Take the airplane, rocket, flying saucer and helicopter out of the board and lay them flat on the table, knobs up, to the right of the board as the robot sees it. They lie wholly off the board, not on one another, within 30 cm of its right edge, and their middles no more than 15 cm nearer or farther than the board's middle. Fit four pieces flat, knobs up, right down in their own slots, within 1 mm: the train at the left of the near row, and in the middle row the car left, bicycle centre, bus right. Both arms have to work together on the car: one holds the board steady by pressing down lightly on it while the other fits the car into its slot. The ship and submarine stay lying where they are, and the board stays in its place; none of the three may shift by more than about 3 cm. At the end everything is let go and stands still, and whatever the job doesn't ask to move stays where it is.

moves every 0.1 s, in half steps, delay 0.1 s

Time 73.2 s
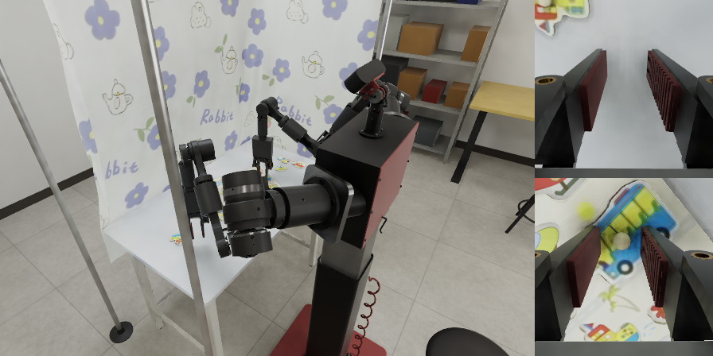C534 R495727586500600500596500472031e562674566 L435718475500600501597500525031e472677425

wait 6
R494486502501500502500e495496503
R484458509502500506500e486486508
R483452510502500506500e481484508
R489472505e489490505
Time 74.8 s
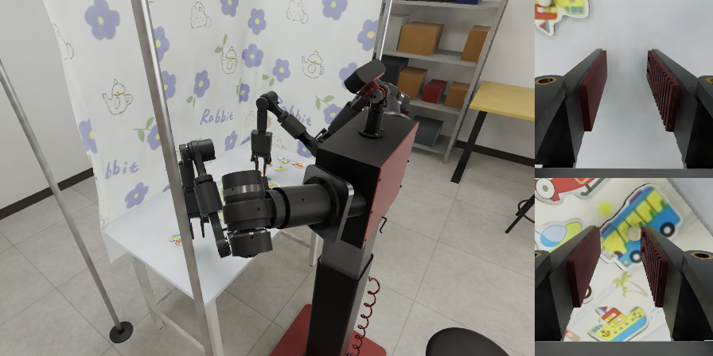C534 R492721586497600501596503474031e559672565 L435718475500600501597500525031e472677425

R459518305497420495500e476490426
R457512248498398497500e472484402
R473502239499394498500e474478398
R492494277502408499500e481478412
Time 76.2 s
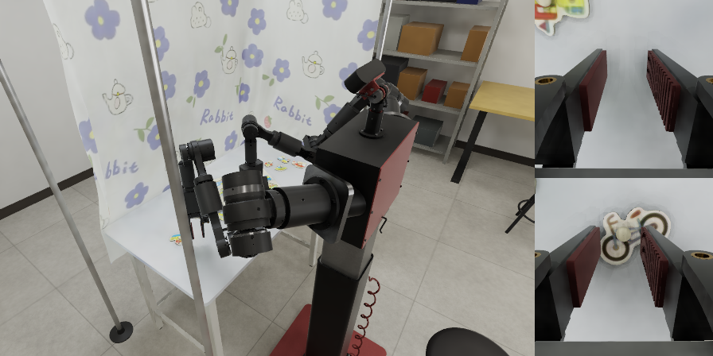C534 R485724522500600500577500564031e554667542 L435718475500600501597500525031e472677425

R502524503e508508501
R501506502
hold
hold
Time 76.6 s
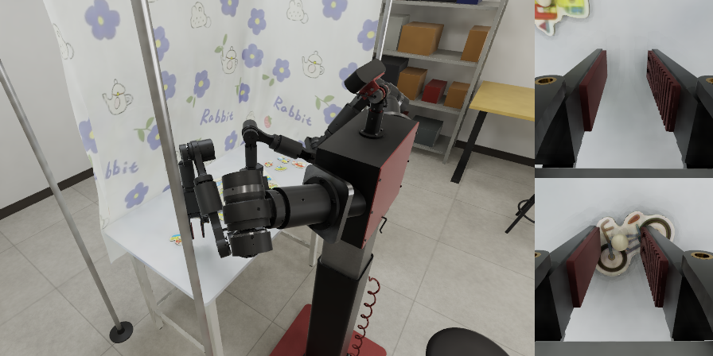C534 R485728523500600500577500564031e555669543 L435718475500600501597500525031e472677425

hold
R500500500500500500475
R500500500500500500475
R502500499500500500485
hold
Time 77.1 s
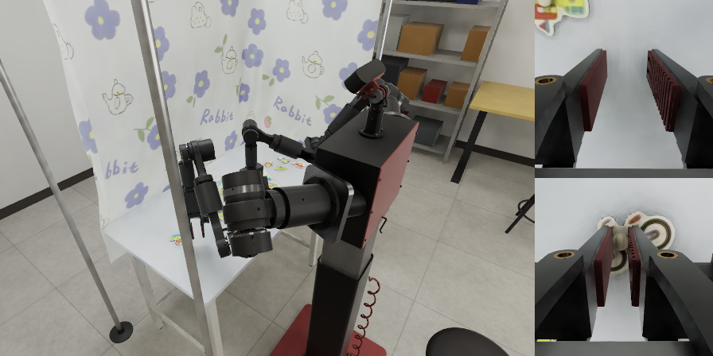C534 R485728523500600500577500564011e555669543 L435718475500600501597500525031e472677425

hold
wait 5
R490480500500500503490e492492499
R476442500500500507490e477480499
R472432498501500509490e474476499
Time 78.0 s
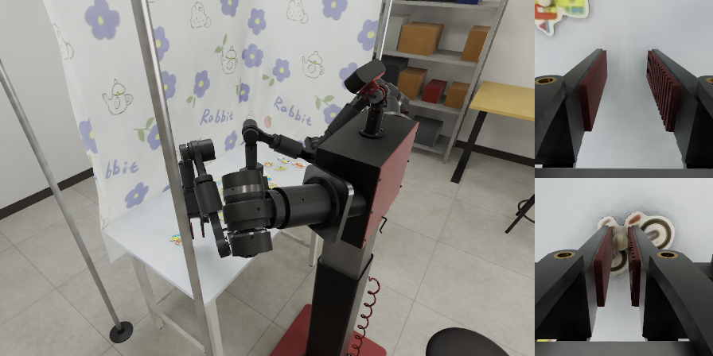C534 R484726523499600500577501564011e555669543 L435718475500600501597500525031e472677425

R482460498e484486499
R494488499
hold
hold
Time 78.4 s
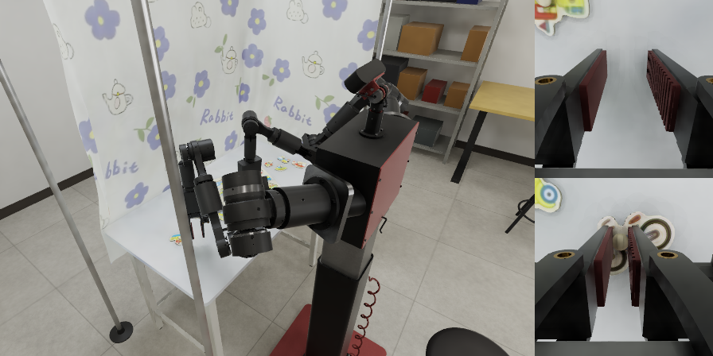C534 R481718522495600501576503564011e552666543 L435718475500600501597500525031e472677425

hold
R491506531499512498490e495496513
R468516607501540494490e481486543
R449518689503570493490e467470578
R445508729499586496490e463458596
R457498715496580498490e469456591
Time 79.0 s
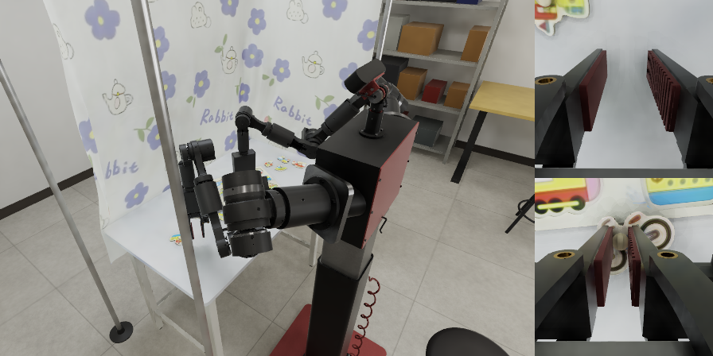C534 R474722548500600501595500533011e548662552 L435718475500600501597500525031e472677425

R476492645497552500490e479466564
R491494563500520500490e491484529
R498496514
R500500500
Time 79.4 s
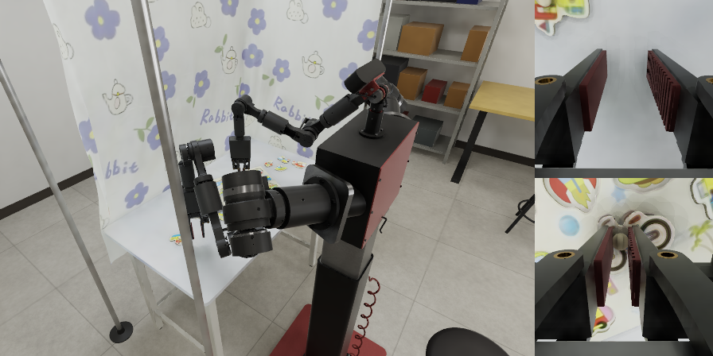C534 R470721573500600501600500501011e544657564 L435718475500600501597500525031e472677425

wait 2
R500512500497500500490e503504500
R500538497493500500490e508510501
R502544496493500500490e508512501
R505526497e504506499
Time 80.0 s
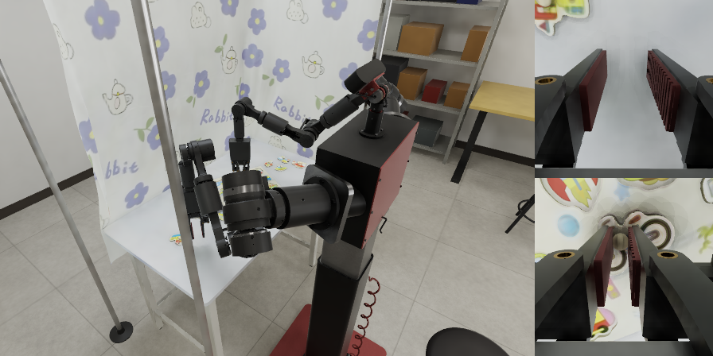C534 R470725573500600498600500502011e545657564 L435718475500600501597500525031e472677425

R502506499
hold
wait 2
R497502500e497496500
R494500499e494492499
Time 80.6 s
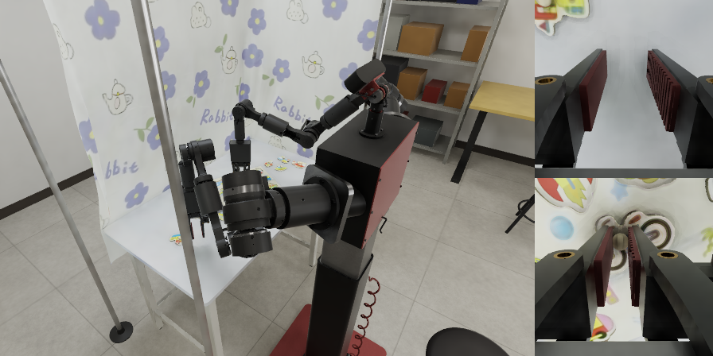C534 R470726573500600497600500501011e545658564 L435718475500600501597500525031e472677425

R492500499e494492499
R496500498e496494498
hold
hold
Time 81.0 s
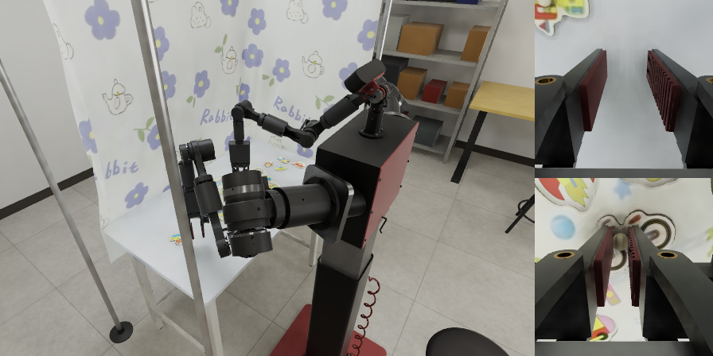C534 R469727573500600497600500501011e545657564 L435718475500600501597500525031e472677425

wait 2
R498500501500498500521
R500500500500498500521
R500500500500500500519
R500500500500500500506
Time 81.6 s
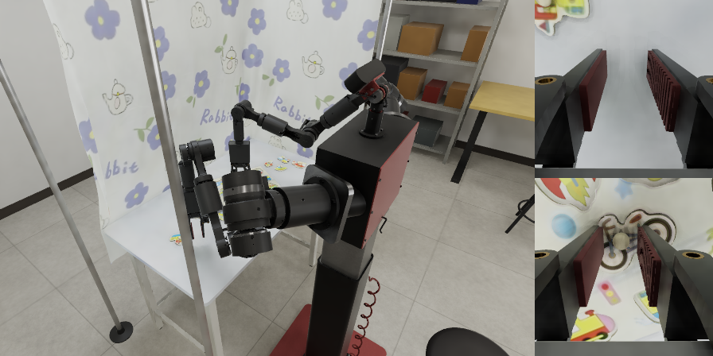C534 R469727573500600497600500502028e545657563 L435718475500600501597500525031e472677425

hold
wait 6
R497490502e497496500
R491472504502500503500e494490502
R488468504e495490503
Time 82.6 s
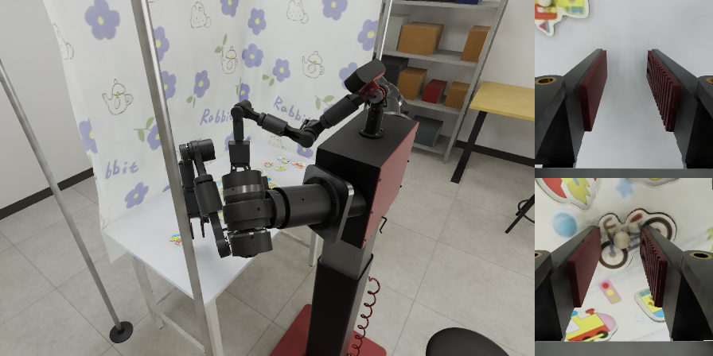C534 R469726572500600497600500502030e544657563 L435718475500600501597500525031e472677425

R492482503e497494502
R497494502
hold
hold
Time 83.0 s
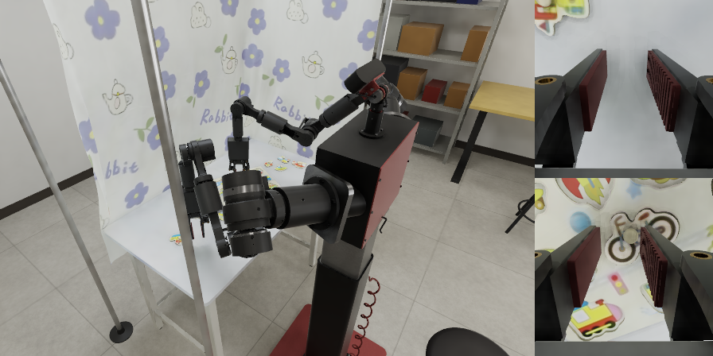C534 R467723573499600498600501503030e543656563 L435718475500600501597500525031e472677425

hold
R496500478500492500500e500502493
R493502421500472500500e496500474
R492504351498446501500e494500450
R498502292498424501500e493496431
R514500259500412500500e493490419
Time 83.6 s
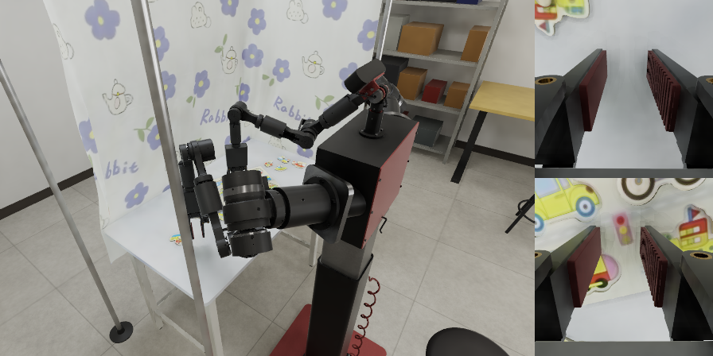C534 R466723553500600497595501530031e543655557 L435718475500600501597500525031e472677425

R535498251503406500500e495488415
R554496267504408502500e501488418
R564496301504418502500e505490428
R560498351504436502500e505490445
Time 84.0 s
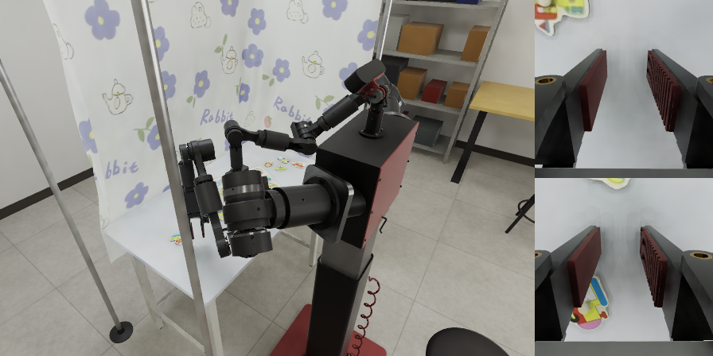C534 R474723505500600499557501582031e542653541 L435718475500600501597500525031e472677425

R540498412503462500500e503494466
R517498466500484500500e501496484
R503500493
hold
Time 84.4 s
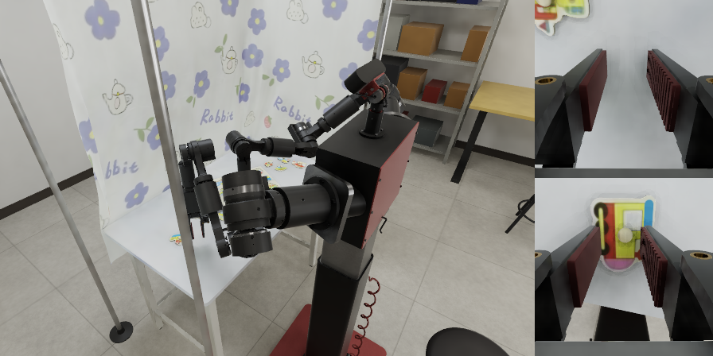C534 R481723488500600500535500594031e543652534 L435718475500600501597500525031e472677425

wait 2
R501512502e503504500
R505534507e509516506
R506540508e510518507
R505524507e505510504
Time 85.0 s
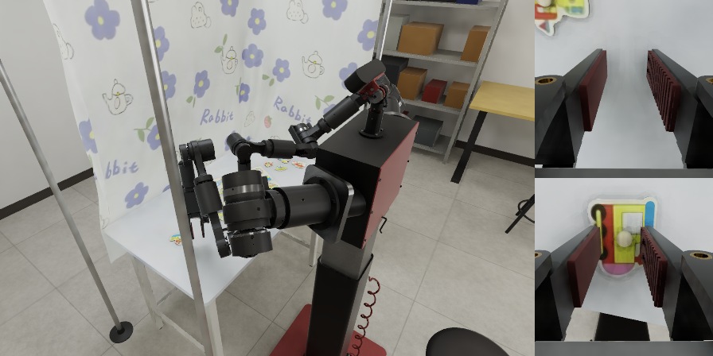C534 R481726489500600499535501594031e544654535 L435718475500600501597500525031e472677425

R501506502
hold
hold
hold
R500500500501502502476
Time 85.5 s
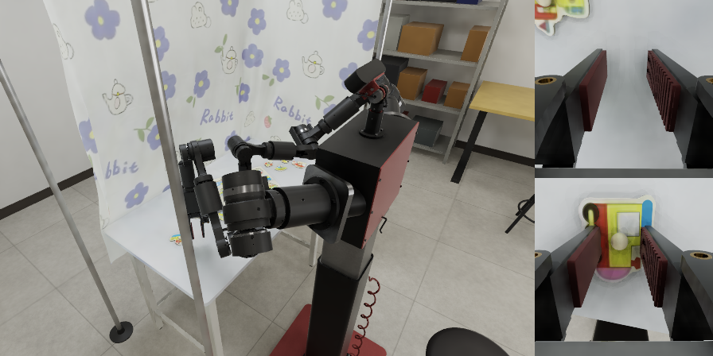C534 R482728489500600499535501594031e545655536 L435718475500600501597500525031e472677425

R500500500503502500476
R500500500500500500484
hold
hold
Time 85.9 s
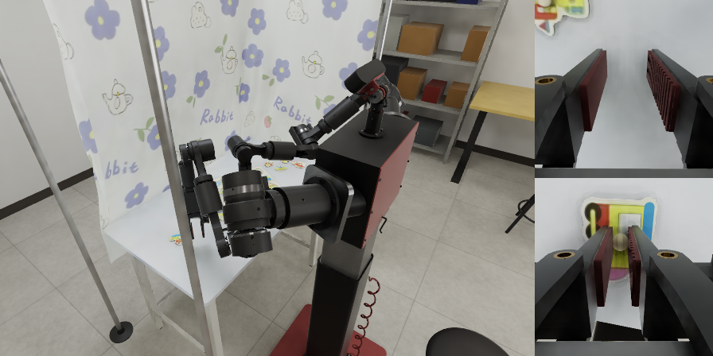C534 R482728490500600500536500593011e544655535 L435718475500600501597500525031e472677425

hold
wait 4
R493484497e496494498
R484454494499500506490e489484498
R481446494499500508490e488484501
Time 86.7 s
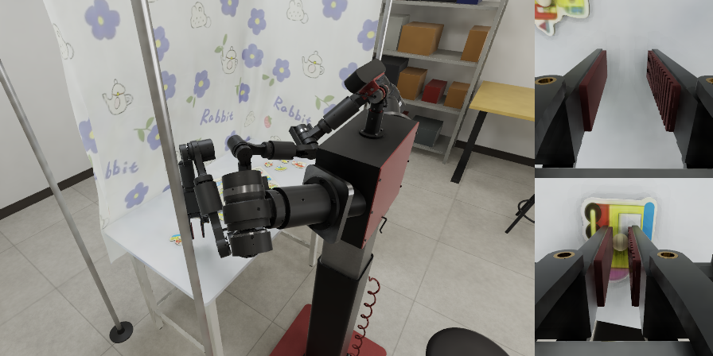C534 R481726490499600500536500593011e544654536 L435718475500600501597500525031e472677425

R488470497e493490500
R496494501
hold
hold
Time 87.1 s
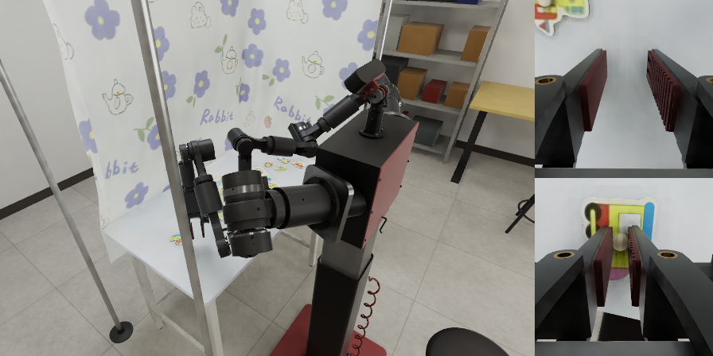C534 R478720489496600500535502594011e543652536 L435718475500600501597500525031e472677425

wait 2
R498500501500498500490e499496498
R494500509502494499490e496496501
R488500521502490499490e495496503
R479498532500486500490e496496508
R473500541500484500490e494496512
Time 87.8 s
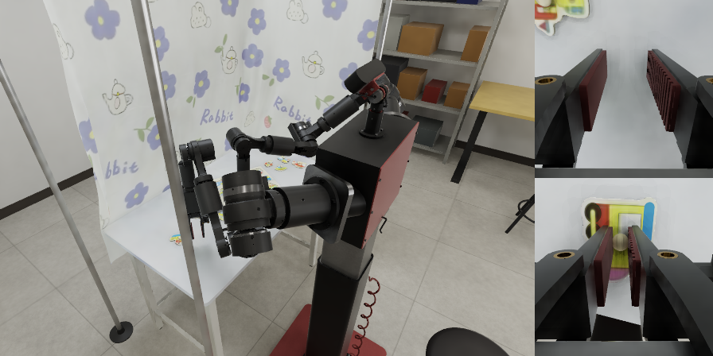C534 R477721491497600500529501596011e542652536 L435718475500600501597500525031e472677425

R470500551502482499490e492494513
R469500559502478499490e493494515
R466500566502476499490e493494517
R467500571502474499490e492494520
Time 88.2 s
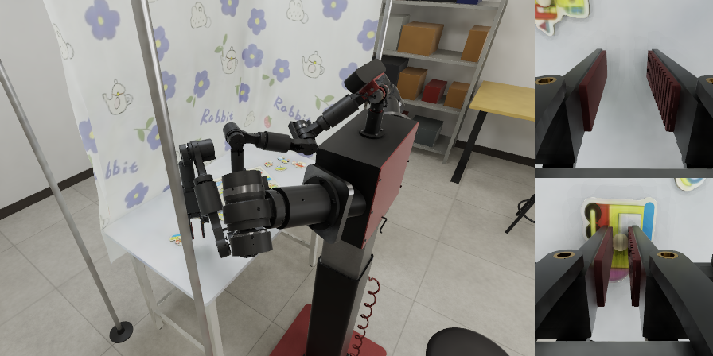C534 R471721502498600500513500599011e541651539 L435718475500600501597500525031e472677425

R468500575502472499490e494494522
R470500578502470499490e492494523
R473500579500470500490e493494525
R474500577500472500490e494494522
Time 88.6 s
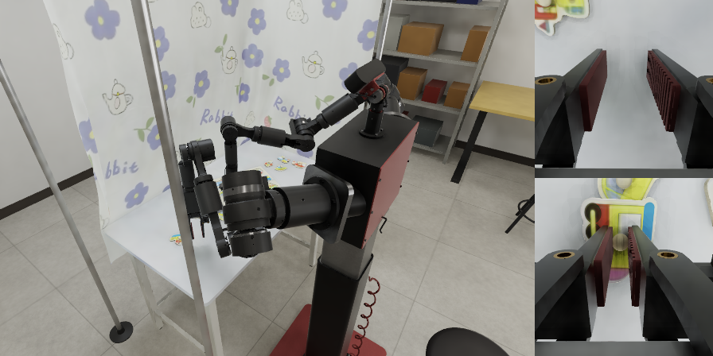C534 R465721517498600501489499599011e539649543 L435718475500600501597500525031e472677425

R479500577502472499490e492492520
R484500573500472497490e492490520
R486498569499474498490e492490520
R487498564499476498490e494492519
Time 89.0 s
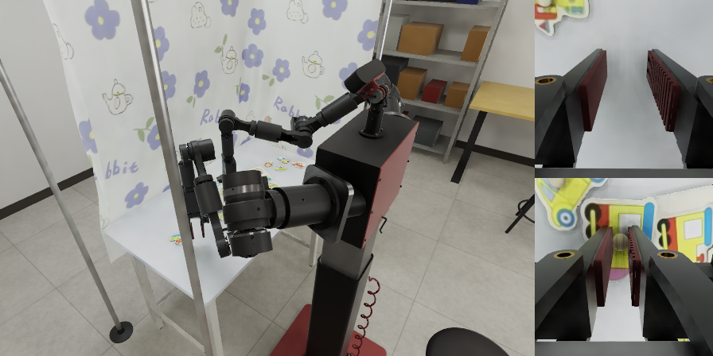C534 R461721532499600500466499594011e538648547 L435718474500600501597500525031e472677425

R491500556500478500490e494492516
R494500546500482500490e496494515
R495500538500486500490e495492511
R497500530499490498490e496492508
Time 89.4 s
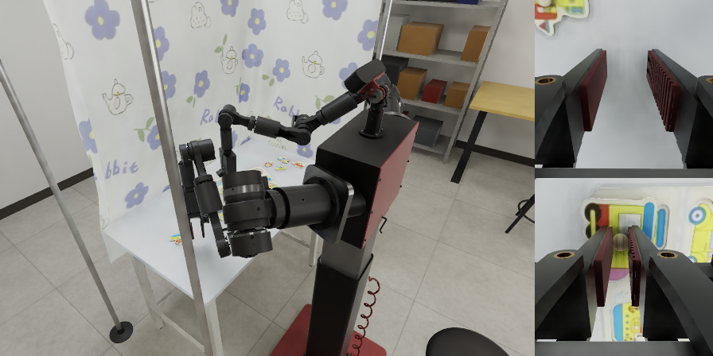C534 R459720543499600500452500588011e537647551 L435718475500600501597500525031e472677425

R497500517499494498490e495494503
R500500507e498498501
hold
hold
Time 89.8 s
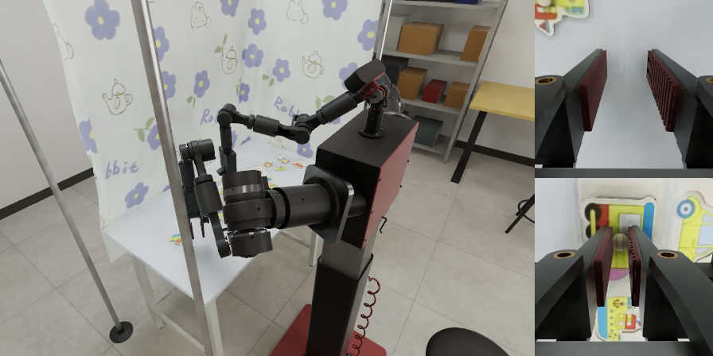C534 R459721546501600499449501586011e537646552 L435718475500600501597500525031e472677425

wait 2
R500514500e502504499
R502538499e506512498
R503542498e506512498
R504524499e504506499
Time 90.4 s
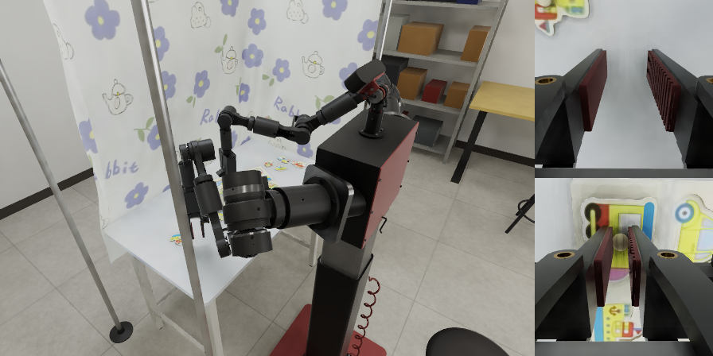C534 R458725547500600500449500586011e537647551 L435718475500600501597500525031e472677425

R502506499
hold
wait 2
R497500502e497494500
R492500506500498500490e494490502
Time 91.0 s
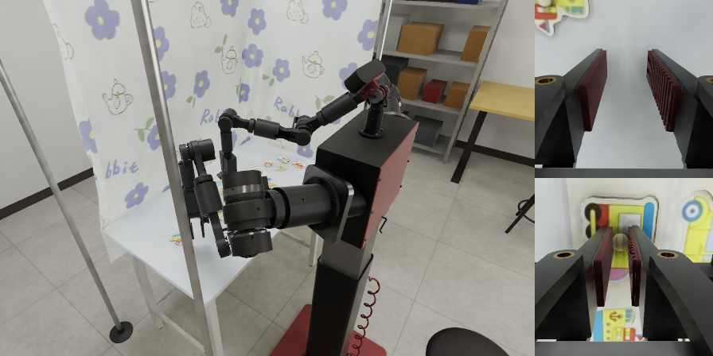C534 R459727547500600500448500586011e538648551 L435718475500600501597500525031e472677425

R490500507e494488502
R495498503e497494502
hold
hold
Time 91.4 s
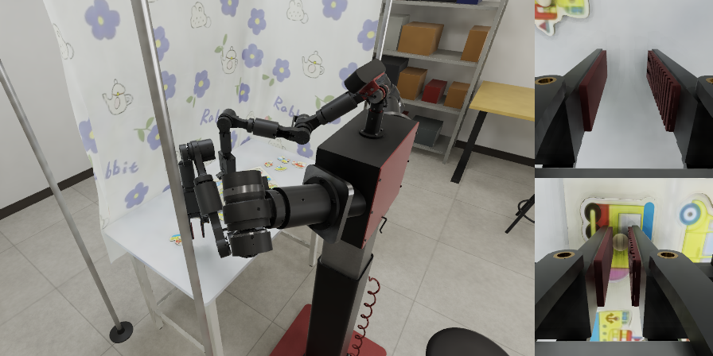C534 R458727547500600500448501585011e537646551 L435718475500600501597500525031e472677425

hold
hold
R500502500e502502499
R502504499e502504499
R503504498500502500490e502504499
R502502499e502502499
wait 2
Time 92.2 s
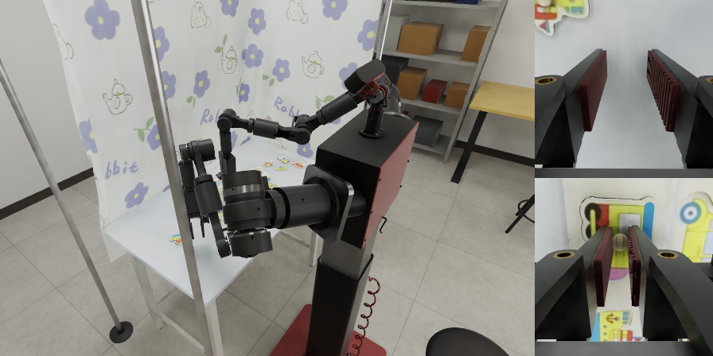C534 R458727547500600500448500586011e537647551 L435718475500600501597500525031e472677425

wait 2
R500502500500500500521
R500500500500500500521
R500500500500500500519
R500500500500500500506
hold
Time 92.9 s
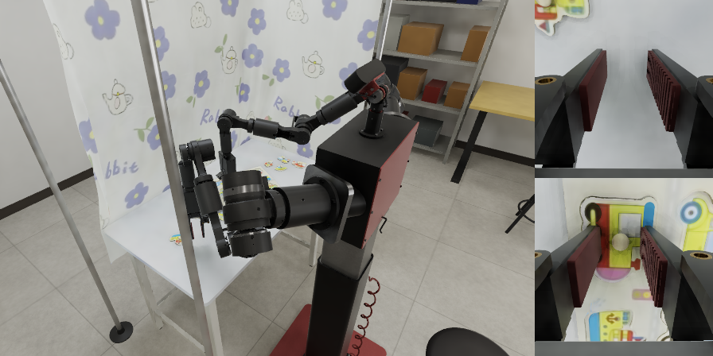C534 R458727547500600500448500586031e537646551 L435718475500600501597500525031e472677425

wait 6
R497490502e498496501
R488470504502500503500e496492501
R485466503e497492502
R491480501e498496501
R498494501
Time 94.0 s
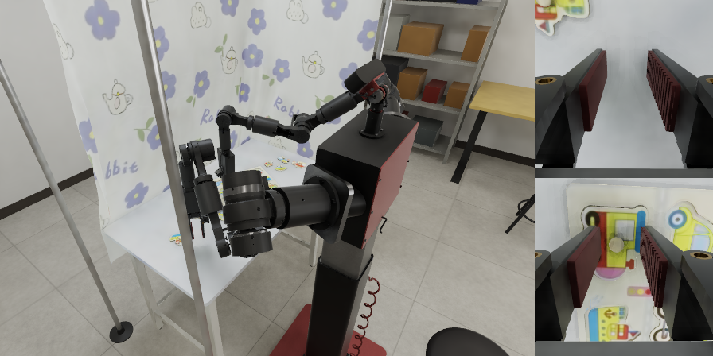C534 R456722547498600500448499586031e536645551 L435718475500600501597500525031e472677425

hold
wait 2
R495502459495486503500e505510489
R487504369488456511500e511516460
R486500298483436514500e513518439
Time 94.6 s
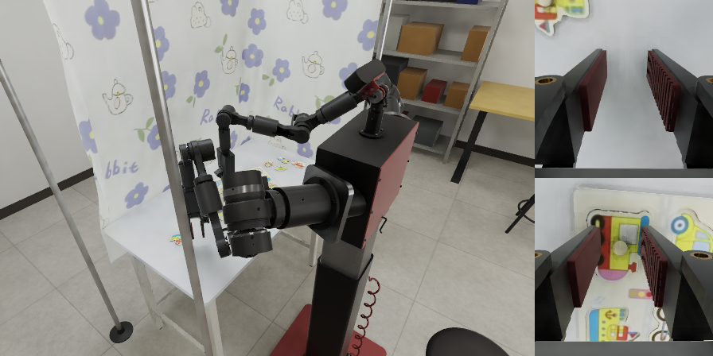C534 R455722542497600499441499581031e536645550 L435718475500600501597500525031e472677425

R496496323487446512500e510510446
R501496416495476506500e506506474
R500498480
hold
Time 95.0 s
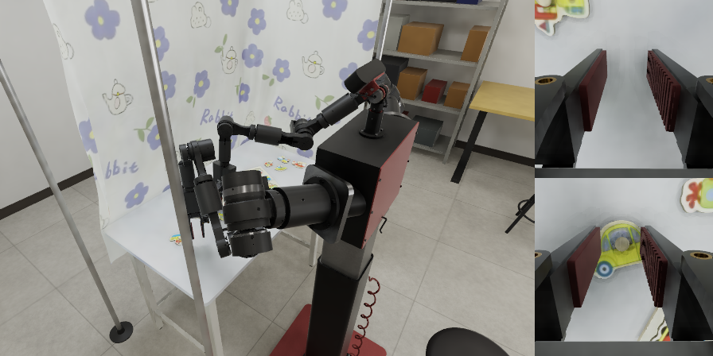C534 R454722514492599489420500560031e538648541 L435718475500600501597500525031e472677425

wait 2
R501512502e503504500
R503536505e508514501
R505542507e510516503
R505524504e506510501
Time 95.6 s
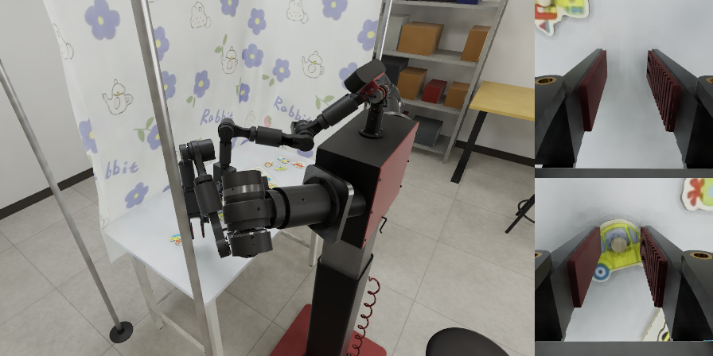C534 R454726515491599489420499560031e539649542 L435718475500600501597500525031e472677425

R501506502
R500500500
hold
hold
R500500500500500500476
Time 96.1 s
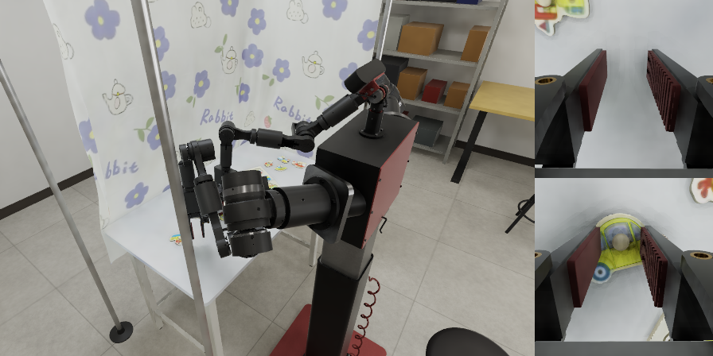C534 R455728515492599489420500560031e540650542 L435718475500600501597500525031e472677425

R500500500500500500476
R500500500500500500484
hold
hold
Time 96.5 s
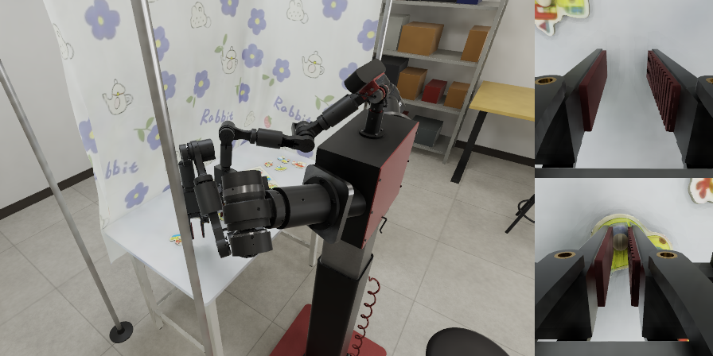C534 R455728515491599489420500560011e540650542 L435718475500600501597500525031e472677425

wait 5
R490480500500500503490e496494501
R477442502500500507490e490484503
R474432501500500507490e488480501
R484460502e493488500
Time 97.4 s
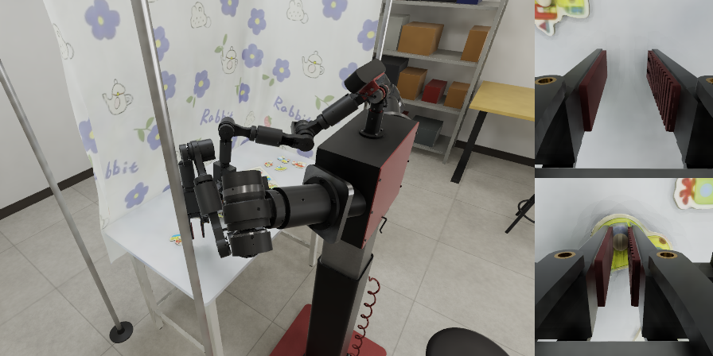C534 R452722516489599490420497560011e539649542 L435718475500600501597500525031e472677425

R496490501
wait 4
Re502502499
R498500504500506500490e501502502
R499502508500514500490e500500503
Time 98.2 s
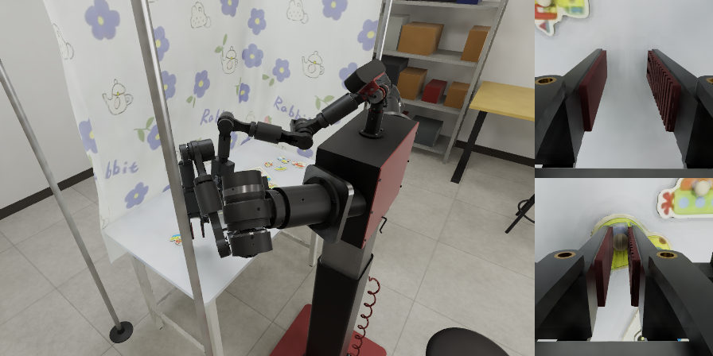C534 R450718516487599489421496561011e538647542 L435718475500600501597500525031e472677425

R498502514500520497490e500498503
R497502520500524497490e497494502
R496502525500530497490e496496505
R497504530499534496490e496494508
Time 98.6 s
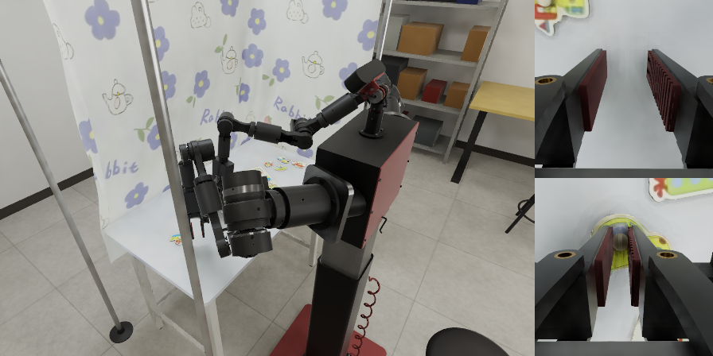C534 R451719519488599491432498573011e538647543 L435718475500600501597500525031e472677425

R496504532499538496490e496492508
R496504535502544496490e496492508
R495504538502546496490e496492508
R495504541500548497490e494490509
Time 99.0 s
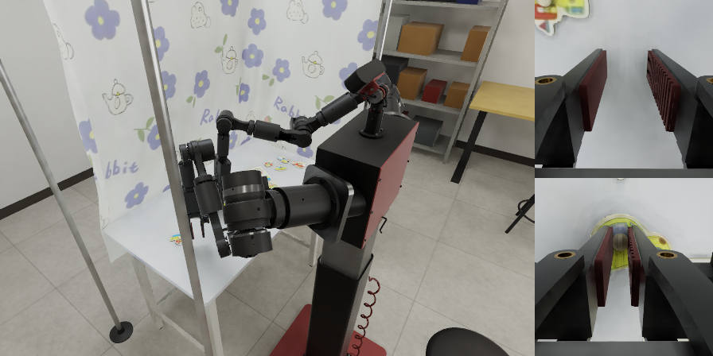C534 R450720525489599495458500591011e537645544 L435718475500600501597500525031e472677425

R496504542500552497490e494492509
R495504545502552496490e494488509
R497502547500554497490e493486510
R498500546502556499490e495490511
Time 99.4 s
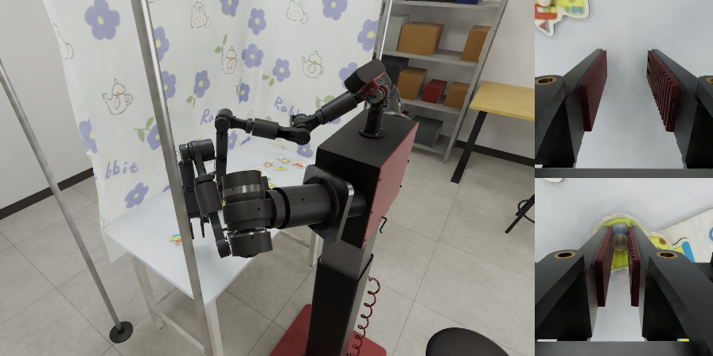C534 R449721534491600499497500600011e536643546 L435718475500600501597500525031e472677425

R498502546502556499490e494488509
R498502546502556499490e494486509
R499500547502556499490e493486510
R500500544503554500490e494488509
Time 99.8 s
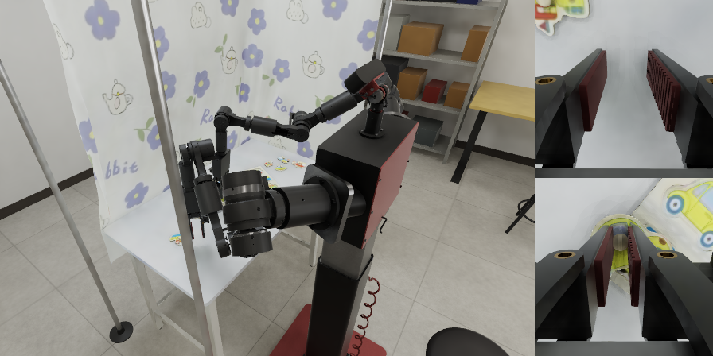C534 R449721543492600504540499592011e535642548 L435718475500600501597500525031e472677425

R500500542503552500490e494488509
R500500542503550500490e494488509
R501498539501550502490e494490509
R501498536502548503490e497492510
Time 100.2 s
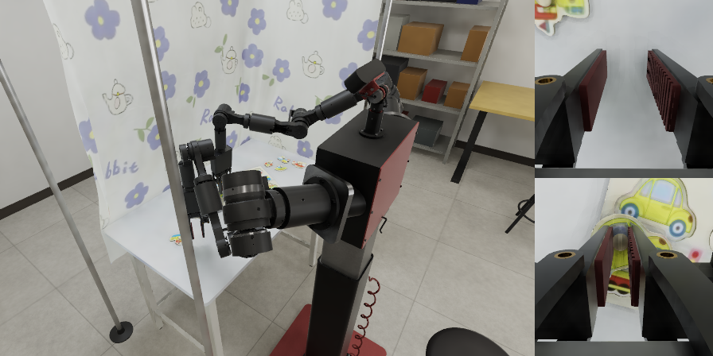C534 R449721552494599508573498569011e533639550 L435718475500600501597500525031e472677425

R503498535504542502490e496492508
R503498532503538500490e495490506
R503498528501536502490e496490505
R500498524501530502490e497494507
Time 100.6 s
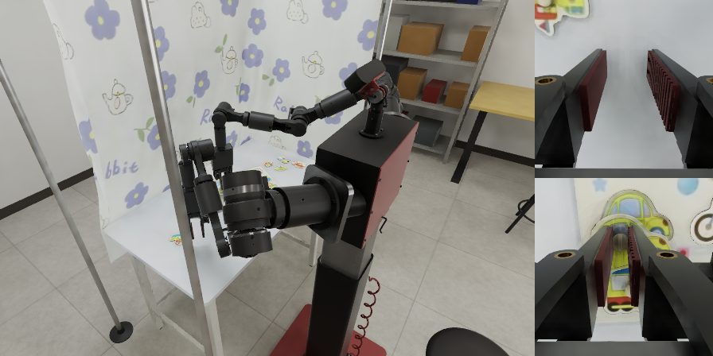C534 R449721559496599512591499542011e533637552 L435718475500600501597500525031e472677425

R501500522501526502490e499496506
R502498516501520502490e499500506
R501498512501514502490e501502504
R500500507501508502490e501502502
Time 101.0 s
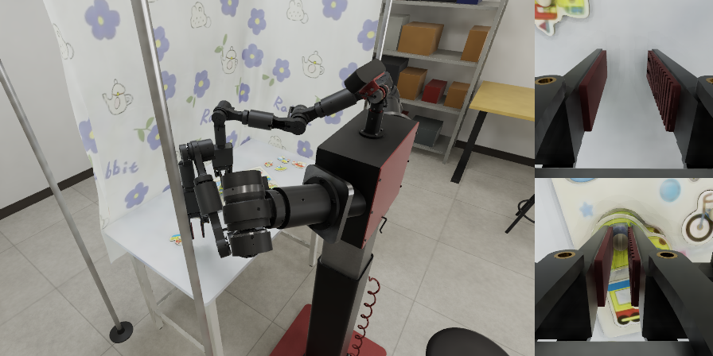C534 R450721562497599513597500525011e532636552 L435718475500600501597500525031e472677425

Re500502500
hold
hold
hold
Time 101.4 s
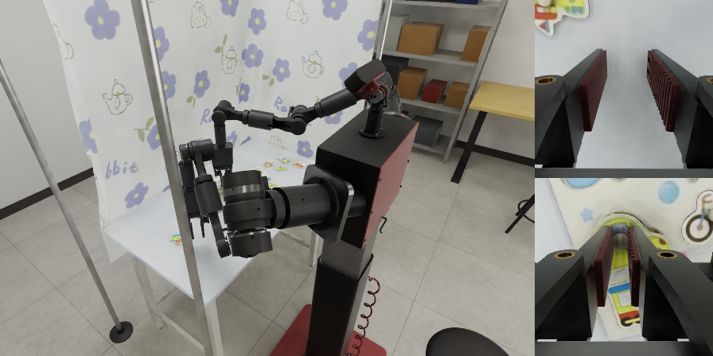C534 R449721563497599513597500522011e532636553 L435718475500600501597500525031e472677425

hold
L501498512e500498503
L506492543505502507500e497492510
L514482581509504513500e496486515
L530476617513506515500e492480523
L545472642516506516500e491472531
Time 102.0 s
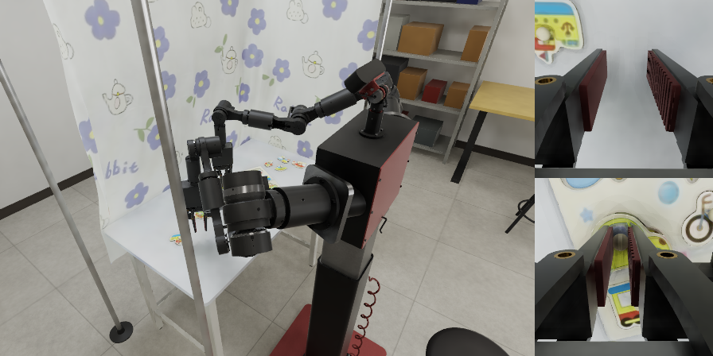C534 R449720563497599513597500522011e532636553 L437716486495600505597504525031e471675427

L566474654519506516500e491466536
L587478656520506515500e494464536
L603488647520506510500e495460538
L612498632519504509500e498458538
